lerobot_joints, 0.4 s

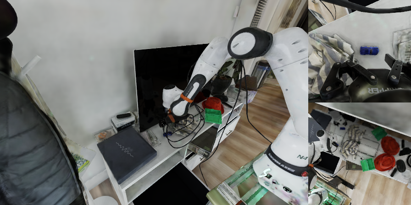R joints 11 40 8 -117 -23 154 49, 526 192 568, -2 -7 -100, 18 98 -7, 86. Camera -28 632 1222, 75 -41 -52, -47 -88 2
{"j1.pos": 11.3, "j2.pos": 40.5, "j3.pos": 8.1, "j4.pos": -116.8, "j5.pos": -22.7, "j6.pos": 154.4, "j7.pos": 49.1, "grip.pos": 99}

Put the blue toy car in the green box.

{"j1.pos": 13.6, "j2.pos": 46.3, "j3.pos": 5.8, "j4.pos": -113.3, "j5.pos": -23.3, "j6.pos": 157.3, "j7.pos": 50.7, "grip.pos": 100}
